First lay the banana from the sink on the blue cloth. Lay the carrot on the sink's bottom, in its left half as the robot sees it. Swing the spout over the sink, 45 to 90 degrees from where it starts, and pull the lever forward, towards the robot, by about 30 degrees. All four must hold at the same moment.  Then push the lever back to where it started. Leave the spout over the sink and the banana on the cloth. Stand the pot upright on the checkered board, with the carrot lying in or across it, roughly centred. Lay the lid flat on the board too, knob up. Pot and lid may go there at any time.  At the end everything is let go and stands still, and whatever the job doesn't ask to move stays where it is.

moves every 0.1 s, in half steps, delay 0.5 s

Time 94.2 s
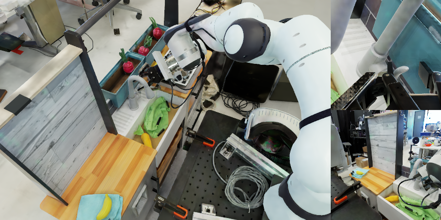C553 R469705442416548477454458578040e568597378

R499496502
R499496502
hold
hold
hold
hold
R499498502
R497498503
R497498503
R497498503
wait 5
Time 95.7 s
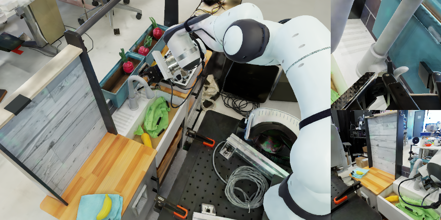C553 R469705442416548476454458578040e567597378

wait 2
R504502498
R507504495
R521496499
R536486503
R559474504504498498500
R576462502507494498500
R588460490518486491500
R593464475527478486500
R593470462534472481500
R590474452539470478500
R592478451541470474500
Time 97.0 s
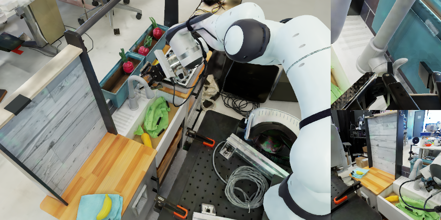C553 R474705445416549477454457578040e569595378

R596482449541470474500
R595484446541468472500
R594484445541468472500
R586486439541468472500
R583488433543468473500
